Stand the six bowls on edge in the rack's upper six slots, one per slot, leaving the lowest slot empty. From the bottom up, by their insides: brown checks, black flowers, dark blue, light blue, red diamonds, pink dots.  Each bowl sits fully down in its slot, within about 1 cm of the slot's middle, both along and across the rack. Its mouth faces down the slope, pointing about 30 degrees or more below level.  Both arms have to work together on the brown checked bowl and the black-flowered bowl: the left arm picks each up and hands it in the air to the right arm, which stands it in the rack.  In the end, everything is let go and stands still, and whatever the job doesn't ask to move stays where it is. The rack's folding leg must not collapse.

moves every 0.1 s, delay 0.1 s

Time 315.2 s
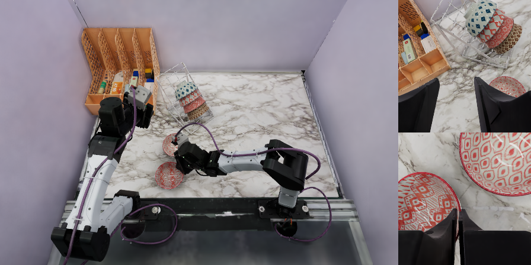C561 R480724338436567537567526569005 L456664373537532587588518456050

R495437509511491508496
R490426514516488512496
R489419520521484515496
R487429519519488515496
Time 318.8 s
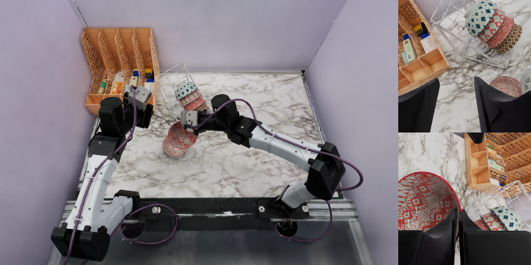C561 R487671363408529524503442581005 L456664373537532587588518456050

R497424523535493516496
R498423525539492516496
R500424529542493516496
R501426529543493515496
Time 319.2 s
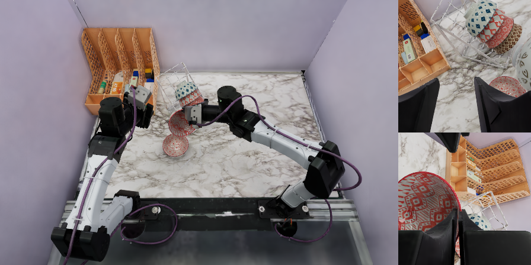C561 R487662370405520523501427569005 L456664373537532587588518456050

R501427527544493515496
R501427526545493515496
R502429526546494515496
R503432525547494514496
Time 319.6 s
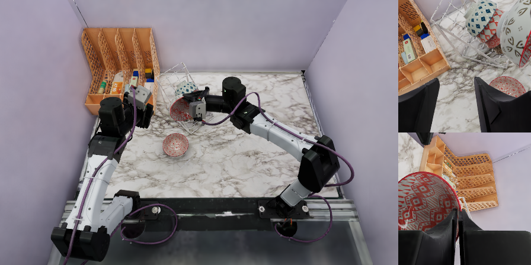C561 R488656379403511520500412547005 L456664373537532587588518456050

R505435525547495514496
R506439524547495514496
R507444523548496513496
R507448523548496513496
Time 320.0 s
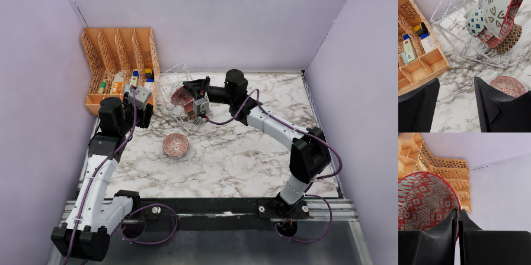C561 R488652389401502516501402522005 L456664373537532587588518456050

R507458523548497512496
R507466523547497512496
R506476523542498510496
R506482521537499509496
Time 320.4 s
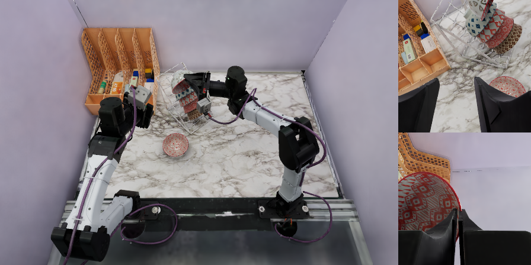C561 R488655399401496510504400495005 L456664373537532587588518456050

R505480517533500509496
R504476512529501509496
R504477510524501508496
R504478509520502507496
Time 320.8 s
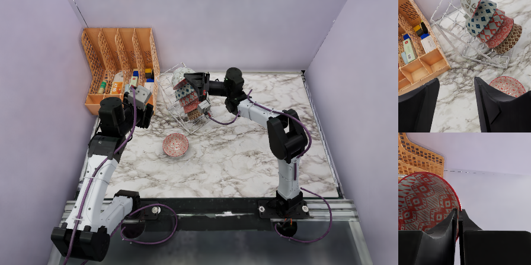C561 R488661405400493506506402479005 L456664373537532587588518456050

R504478508517502507496
R505478507516503506496
R506479508514504506496
R506482508512504505496
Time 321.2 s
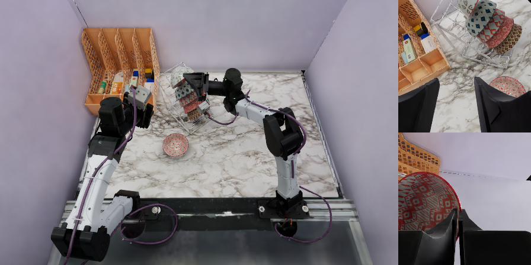C561 R487662406400491503507404473005 L456664373537532587588518456050

R505484510510505505496
R505487511509505505496
R504490512508505504496
R504492512507505504496
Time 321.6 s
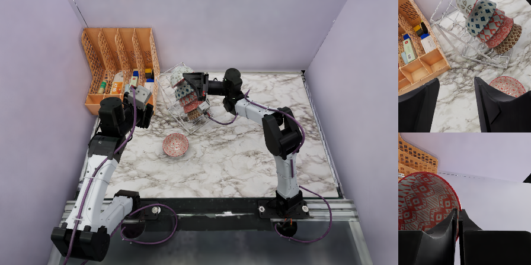C561 R487662406400491502508405470005 L456664373537532587588518456050

R505491512506506504496
R506490510505506504496
R506487509505506504496
R506486509505505504496
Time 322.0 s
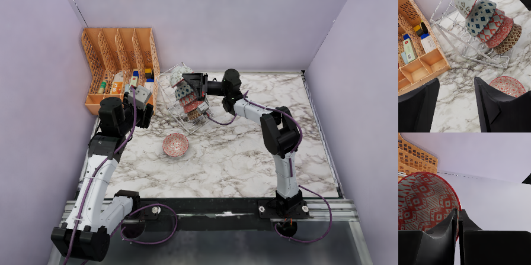C561 R486663407400490502508406468005 L456664373537532587588518456050

R506486508505505504496
R506486508505505504496
R506485507505505504496
R506485506505504504496
R504484502505503503496
R501485499505501503496
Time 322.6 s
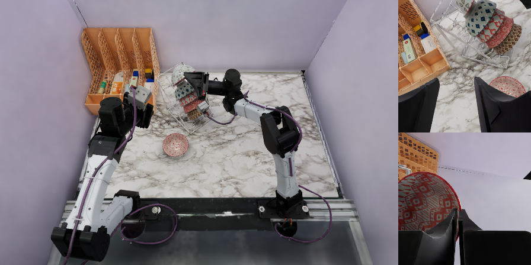C561 R488664410401490506508406468005 L456664373537532587588518456050

R499487497504500502496
R499489496503499502496
R499492496
R499495496
